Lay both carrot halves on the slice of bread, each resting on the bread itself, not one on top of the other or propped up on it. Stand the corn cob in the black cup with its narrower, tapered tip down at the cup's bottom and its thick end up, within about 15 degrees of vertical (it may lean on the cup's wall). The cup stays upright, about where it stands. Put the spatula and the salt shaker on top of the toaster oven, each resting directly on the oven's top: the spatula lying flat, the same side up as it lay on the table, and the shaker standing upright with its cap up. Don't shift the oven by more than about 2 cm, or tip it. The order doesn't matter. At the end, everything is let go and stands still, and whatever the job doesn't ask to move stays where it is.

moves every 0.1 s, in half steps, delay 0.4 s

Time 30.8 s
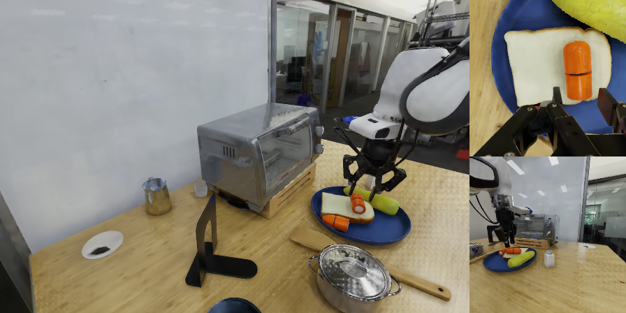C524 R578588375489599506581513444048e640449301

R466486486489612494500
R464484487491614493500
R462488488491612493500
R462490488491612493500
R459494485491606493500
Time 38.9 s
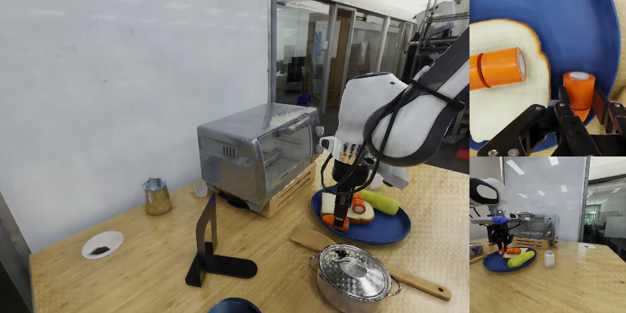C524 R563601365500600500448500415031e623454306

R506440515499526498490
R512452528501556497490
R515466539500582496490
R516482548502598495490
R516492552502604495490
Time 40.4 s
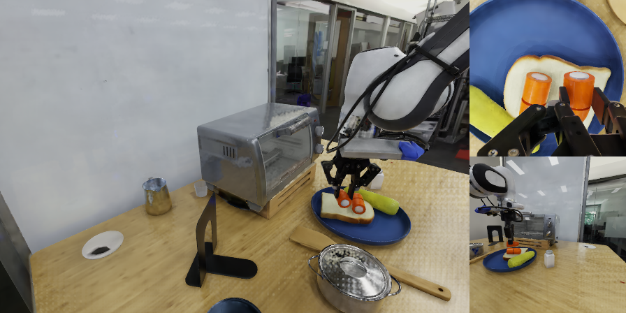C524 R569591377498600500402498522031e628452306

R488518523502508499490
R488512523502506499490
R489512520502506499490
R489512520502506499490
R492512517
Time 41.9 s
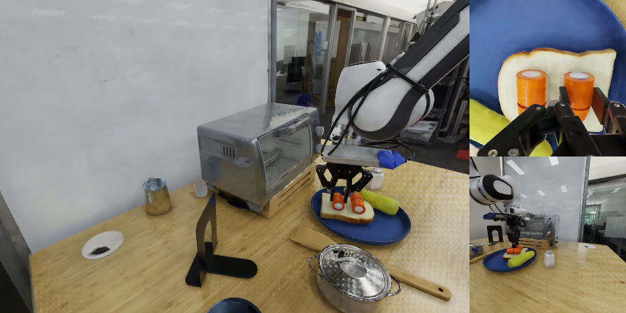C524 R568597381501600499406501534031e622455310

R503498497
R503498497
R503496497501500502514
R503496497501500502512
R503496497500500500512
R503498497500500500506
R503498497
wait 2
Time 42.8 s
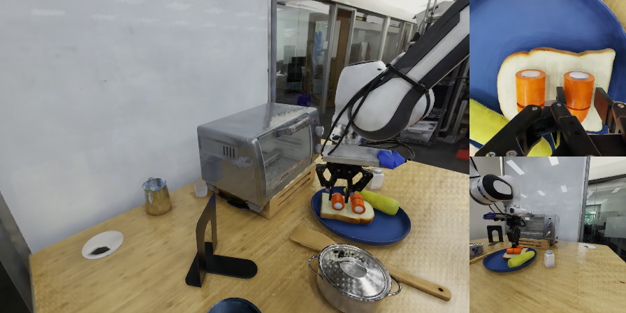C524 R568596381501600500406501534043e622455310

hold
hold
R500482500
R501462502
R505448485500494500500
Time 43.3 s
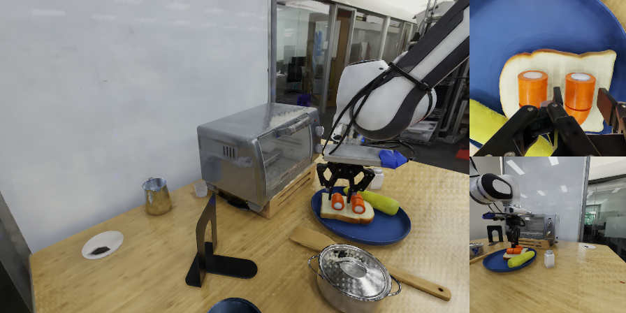C524 R569596381500600500406500534043e624454309

R511440469499490498500
R524446429498460496500
R536456396498436496500
R544468368499410498500
R549476353499396498500
R551482348500388500500
R549484349502384499500
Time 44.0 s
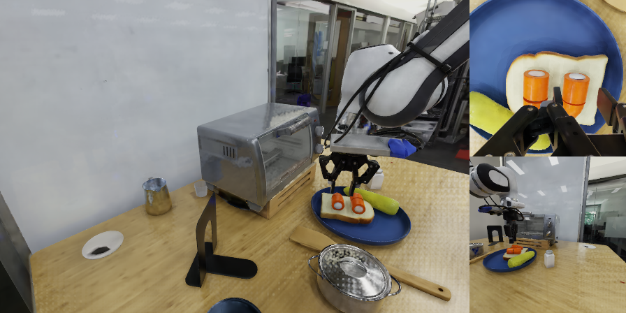C524 R569588375500600500402500522043e632451304

R548490352503384501500
R548494356503384503500
R543504371503402503500
R539512388503420503500
R526522428503446503500
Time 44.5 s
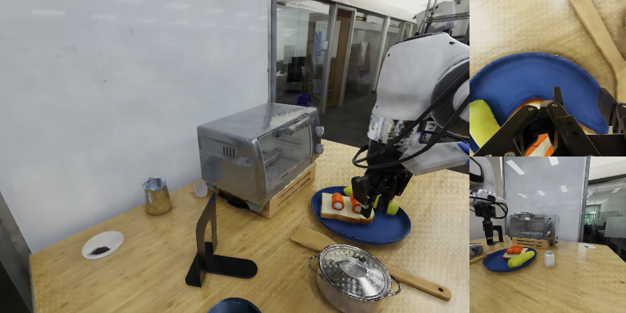C524 R577586347501600499410500457043e649448293

R515532463503466503500
R505524491505480502500
R500516506504488500500
R497508512504490498500
R495504513504492498500
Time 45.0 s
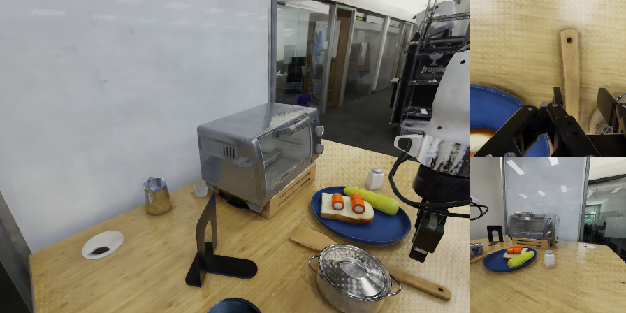C524 R583589326500600498437498422043e664449287

R495504515504492498500
R495504515503492497500
R497504512503494497500
R497502512
R496500510
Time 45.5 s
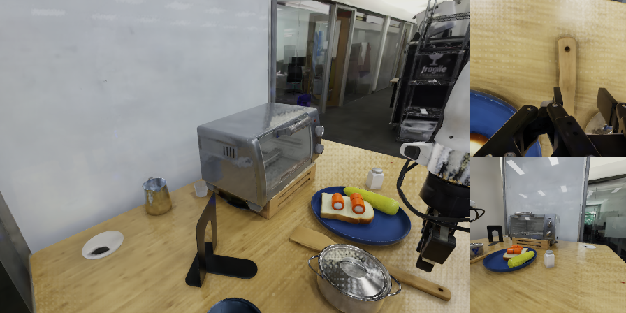C524 R584591325499600498439498421043e664449287

R497498508
R498498505
hold
hold
hold
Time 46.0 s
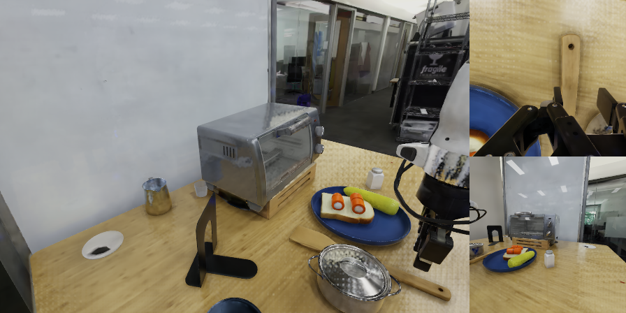C524 R583592327500600499441499419043e662449287

hold
hold
hold
R502506499
R502514499
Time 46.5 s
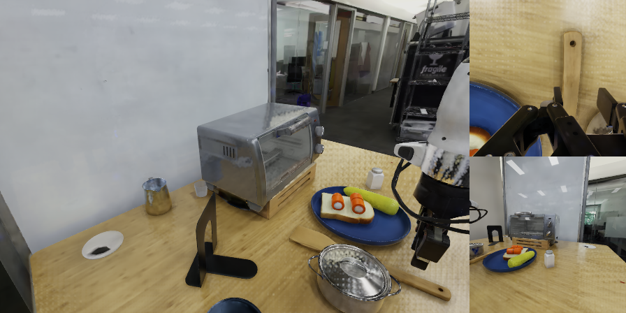C524 R583592327500600500441500419043e660449288

R500538500
R498562501
R502576499
R504580498
R504570498
R501556497
R498536496
R495520498
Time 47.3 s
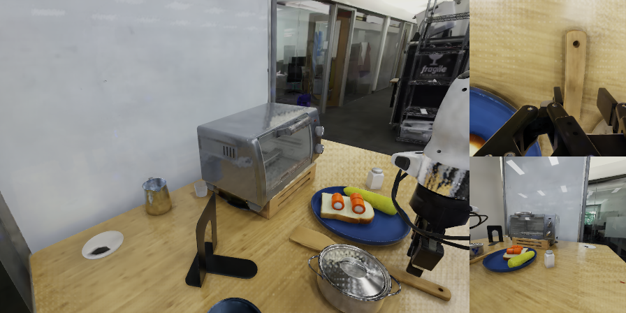C524 R583599328500600501442501419043e651448291

R493508499
R491502499
R491500499
R493502499
R496502500
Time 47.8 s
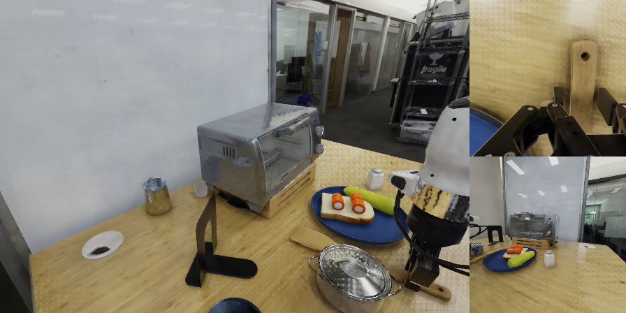C524 R584606327502600501442502418043e641448295

hold
hold
hold
hold
hold
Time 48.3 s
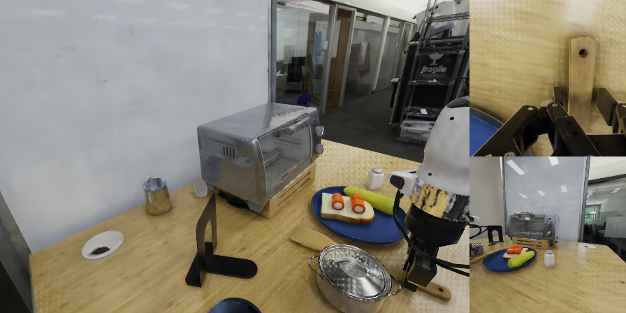C524 R583606327500600500441500419043e640448296

hold
R500498500500498500460
R500498500500498500460
R500498500500498500460
R500498500500500500471
R500500500500500500477
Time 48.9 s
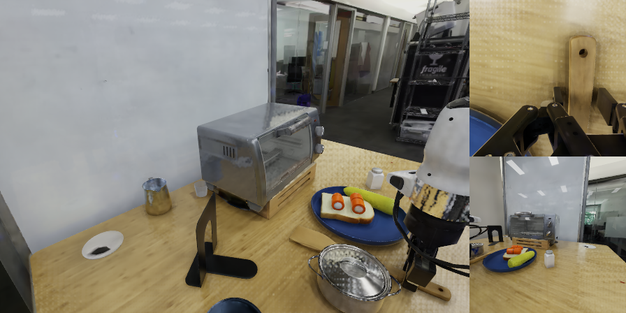C524 R583606327500600500441500419040e640448296

R500500500500500500477
R500480500500500500477
R500462500
R502428499
R504398498
R504394498
R507400501
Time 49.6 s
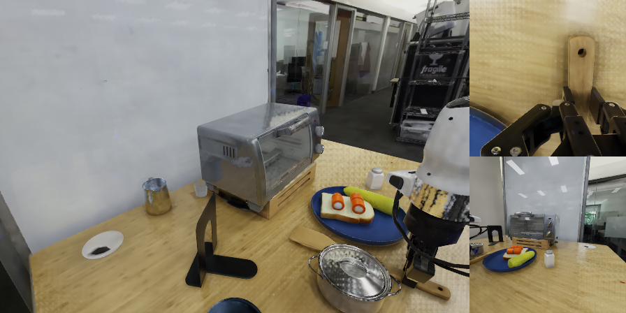C524 R583606328500600500442500419023e643448295

R513432501
R517460504506500500490
R519482503507500497490
R520494502507500495490
R520498502507500495490
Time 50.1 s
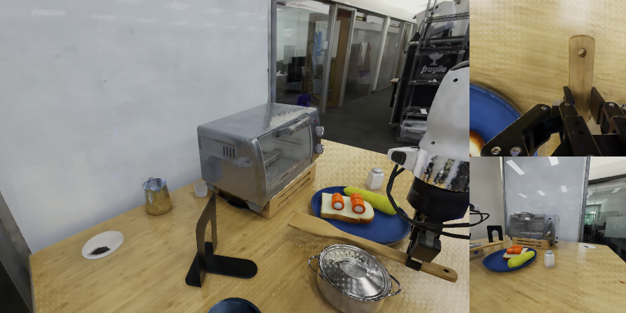C524 R581591327499600497442497419023e658448290

R521498504505502496490
R517496504505502496490
R509494501
R504496498
hold
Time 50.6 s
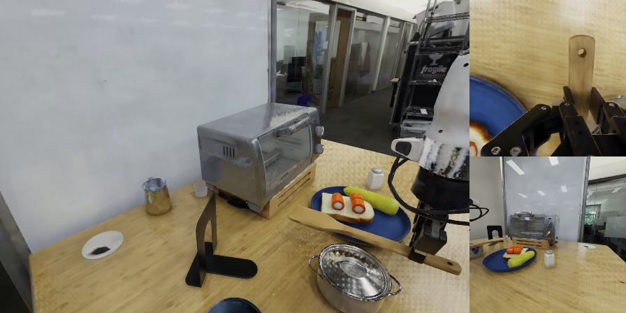C524 R582589327499600499443498418023e663449287

hold
hold
hold
hold
R498482501
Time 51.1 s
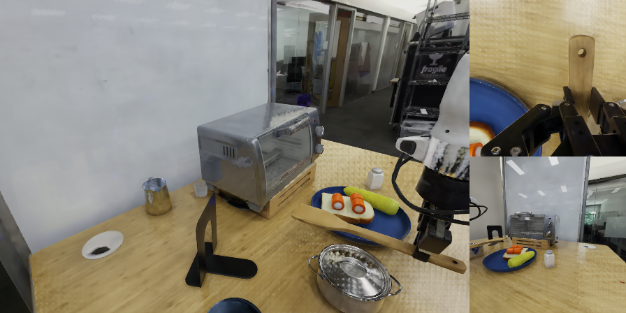C524 R583589327500600500442500419023e665449285

R498464501500502500490
R499420503500510500490
R497384503501516502490
R496346506500530504490
R497322503500542506490
R494312507499552507490
R489312509497558508490
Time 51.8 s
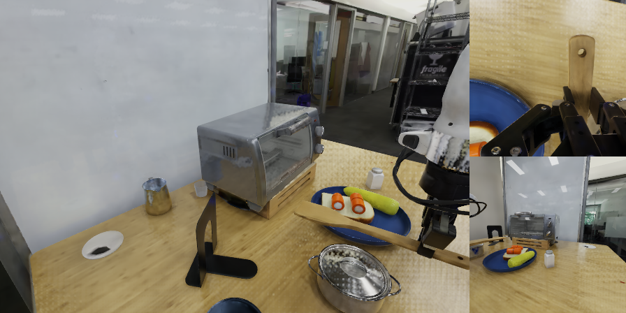C524 R584582327503600500439502421023e671452281

R469326528494560507490
R449340548493562505490
R419374576490562502490
R393404595489560500490
R367442613487560499490
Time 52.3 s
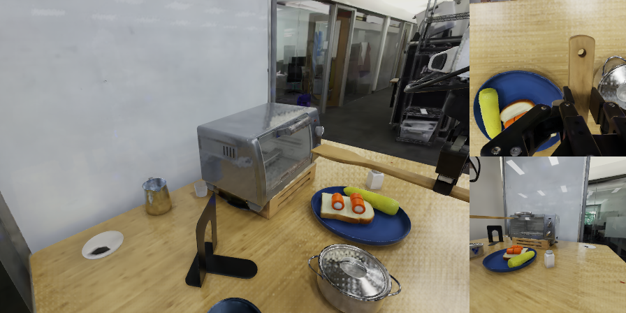C524 R585549332501600504417503445023e684458271

R351468624486560497490
R339490629486560497490
R333502634487560499490
R328512633489560500490
R327518636490562502490
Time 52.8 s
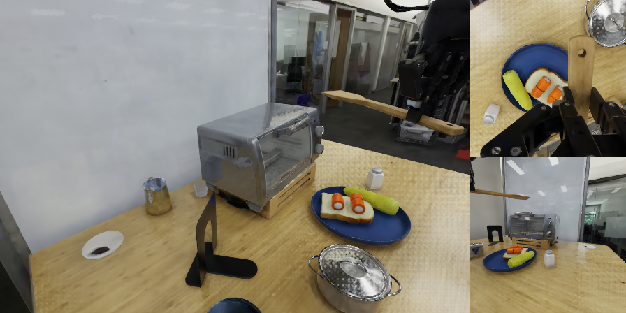C524 R573528349498600505402499483023e671453274

R325524635491562504490
R324528633491562504490
R325536630491558504490
R328542627491556504490
R338550616491542504490
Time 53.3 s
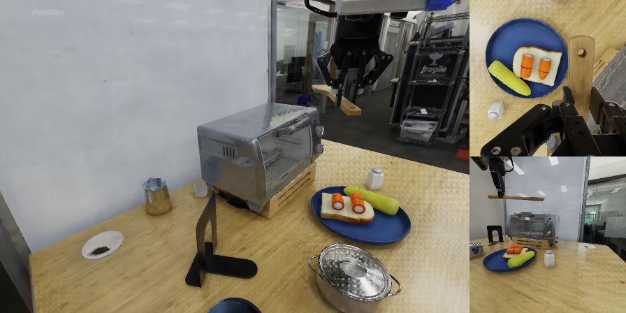C524 R550528372501600504403500523023e641449293

R350554607491530504490
R380562577490518502490
R409566552491508504490
R435560525491502504490
R452550509491500504490
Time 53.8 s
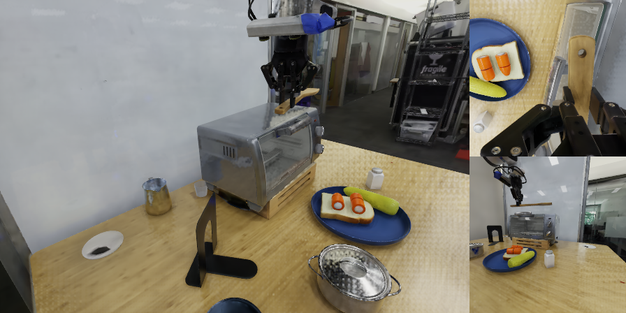C524 R527534395501600504416499554023e618458312

R461532501493500505490
R466520497494498507490
R468512496494498507490
R468512496494498507490
R468512496494498507490
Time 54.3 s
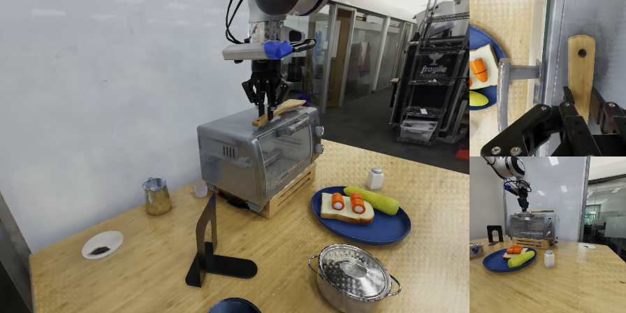C524 R519543402503600502418501558023e607466320

R470514495494498507490
R473514498495498504490
R480510500
R487506501
R494502500
